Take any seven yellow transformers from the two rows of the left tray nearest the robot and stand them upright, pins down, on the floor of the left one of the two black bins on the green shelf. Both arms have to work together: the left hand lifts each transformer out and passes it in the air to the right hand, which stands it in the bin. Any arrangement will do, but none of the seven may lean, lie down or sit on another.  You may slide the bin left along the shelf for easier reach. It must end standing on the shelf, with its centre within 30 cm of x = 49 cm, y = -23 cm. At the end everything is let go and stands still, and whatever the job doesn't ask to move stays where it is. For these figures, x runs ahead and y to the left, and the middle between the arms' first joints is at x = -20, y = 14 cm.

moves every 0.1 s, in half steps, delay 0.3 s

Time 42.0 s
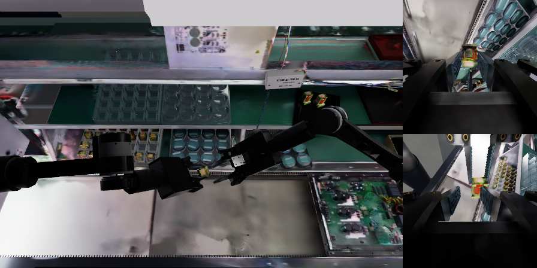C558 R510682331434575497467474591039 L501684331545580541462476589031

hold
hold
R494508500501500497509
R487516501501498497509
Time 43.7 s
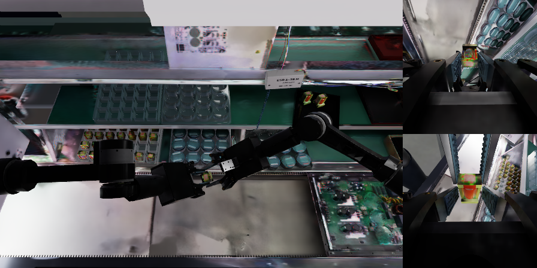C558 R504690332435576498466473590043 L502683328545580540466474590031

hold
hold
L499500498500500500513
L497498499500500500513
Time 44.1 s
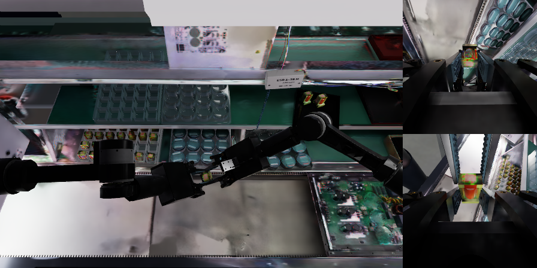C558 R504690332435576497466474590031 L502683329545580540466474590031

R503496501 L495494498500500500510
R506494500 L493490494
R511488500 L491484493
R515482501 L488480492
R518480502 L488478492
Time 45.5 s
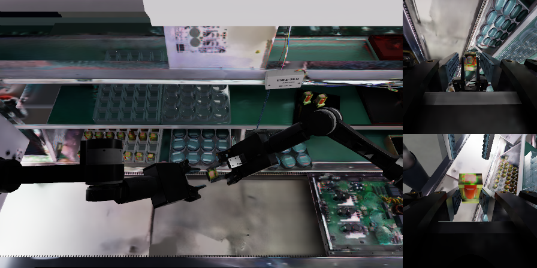C558 R508685332435576498467474591031 L499677325545579540467473590041

R595510635491562505500
R624514649490572506500
R652512654488576509500
R675510647492578512500
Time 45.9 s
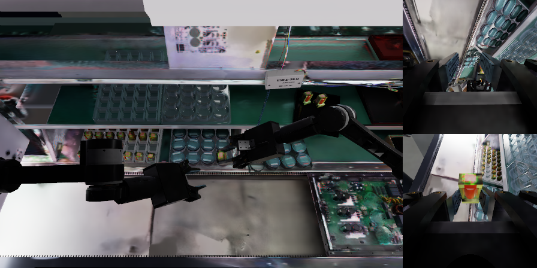C558 R519686351435575514497479598031 L499677325545579540466473590041

R693508633494580513500
R703506615495576515500
R701502594499568513500
R686500570501562513500
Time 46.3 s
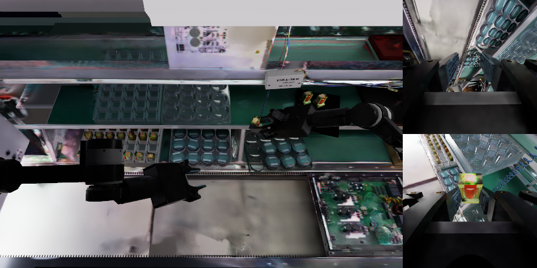C558 R553688384446572544554489583031 L499677325545579540466473590041

R660496548502550512500
R623496530501536508500
R572498515500522504500
R526500505501506502500
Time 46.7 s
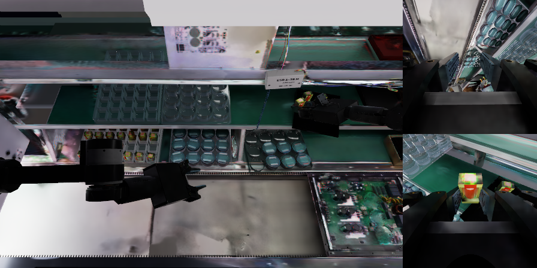C558 R595688403467568566589498546031 L499677325545579540466473590041

hold
hold
hold
hold
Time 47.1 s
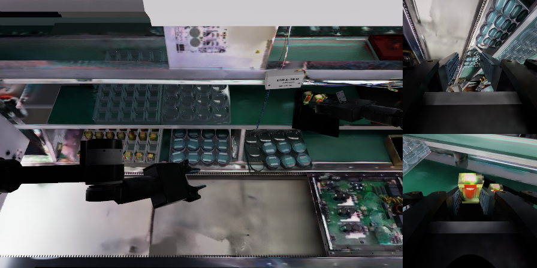C558 R608688406474566570594501535031 L499677325545579540466473590041

L491504527497490497500
L465516597487464488500
L416548676478434481500
L348598722471412479500
L272654721468398484500
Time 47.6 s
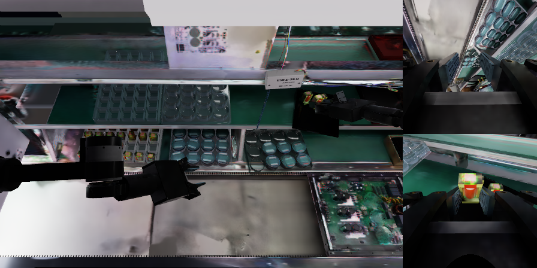C558 R608688406474566570594501534031 L497678331544579541459477588041

L349602619481440495500
L327620584483444500500
L237680591477418502500
L322616545487452505500
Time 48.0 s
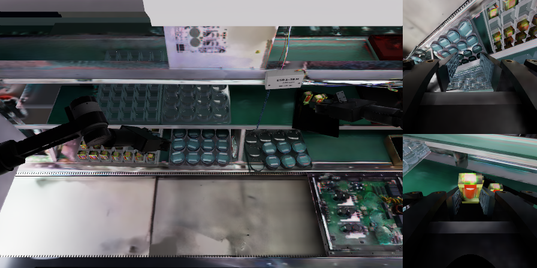C558 R608688406474566570594501534031 L463699372526584548413499548041

L363588512491466505500
L368584508491466505500
L429542500495484504500
L493506498
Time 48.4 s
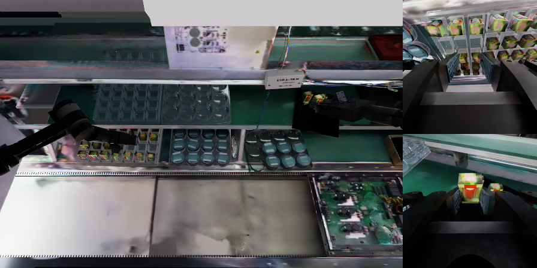C558 R608688406474566570594501534031 L424726386505589545400501508041

hold
hold
hold
R498508505 L501504502
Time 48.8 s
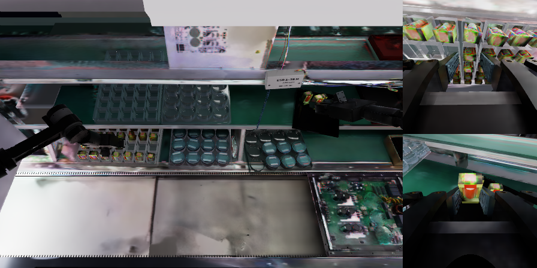C558 R608688406474566570594501534031 L411734386498591542400499497041

R496516512499500498500 L501508502
R494520513 L500508504
R494520511497500499500 L500508504
R495522508 L501508502
R495522508 L501508502
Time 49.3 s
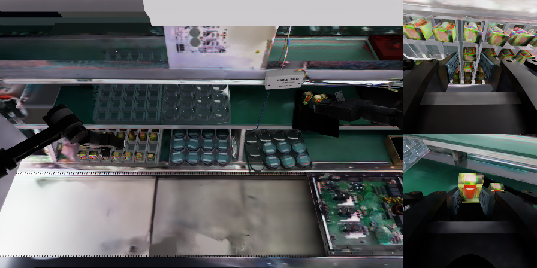C558 R608690407474567570594501534031 L411735386498591542400500497041

R495522510 L501508502
R497522510 L499508503
R497522508 L499508503
R496524506 L501510502
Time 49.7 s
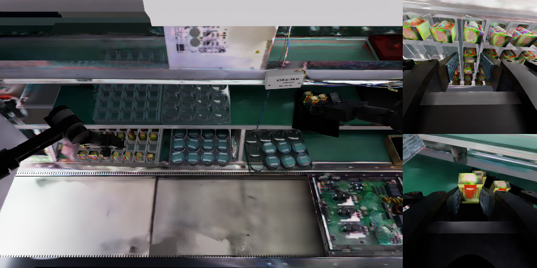C558 R607694410475568569594500534031 L411736387498591542400500497041

R495520504 L501512504
R497518503 L500514504
R499514503 L501512504
R498510501 L501510502
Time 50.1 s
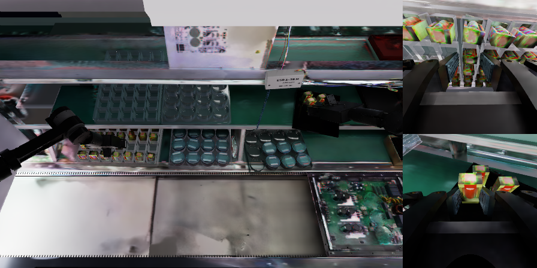C558 R606699411475568569594500534031 L411738388498591542400500497041

R498506501 L501508502
R501504502 L499506503
R501502502500500500509 L500502500500500500488
R500500500500500500509 L500500500500500500488
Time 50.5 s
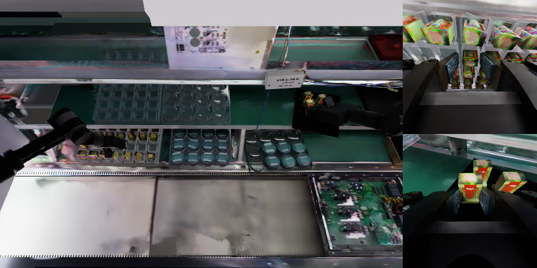C558 R606702412475568569594500534031 L411741388498591542400500497041

R500500500500500500508 L500500500500500500491
hold
hold
hold
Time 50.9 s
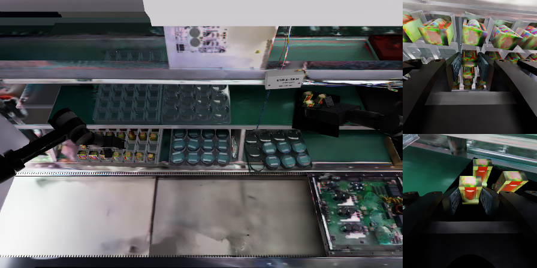C558 R606702412475568569594500534037 L411741388498591542400500497031

hold
R500496496 L500494500
R503490490 L500490500
R505488490 L500482500
R505490490 L500476500
R505490490 L498476501
